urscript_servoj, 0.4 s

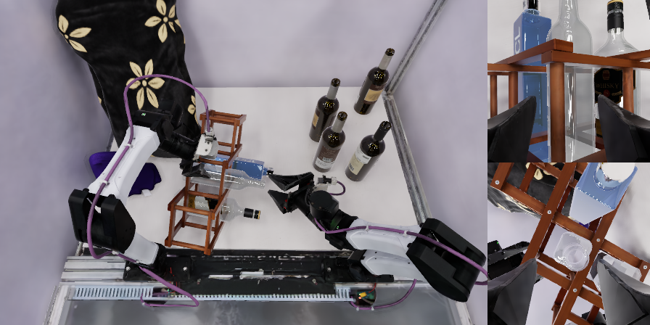R joints 49 66 10 41 15 105, 227 -54 149, 80 55 -25, -32 2 -95, 63. L joints -13 88 79 -73 51 88, 258 132 215, -9 -77 -63, -97 21 -12, 58. Camera -160 12 968, 49 3 -87, 1 -100 -3
servoj([0.8547, 1.1508, 0.1695, 0.7162, 0.2570, 1.8355]) # right
rq_move(64) # right
servoj([-0.2307, 1.5292, 1.3847, -1.2746, 0.8815, 1.5393]) # left
rq_move(79) # left

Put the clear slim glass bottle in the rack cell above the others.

servoj([0.7167, 0.8901, 0.1984, 0.4724, 0.1230, 1.8175]) # right
rq_move(63) # right
servoj([-0.0862, 1.5298, 1.5500, -1.5207, 0.9292, 1.6682]) # left
rq_move(77) # left
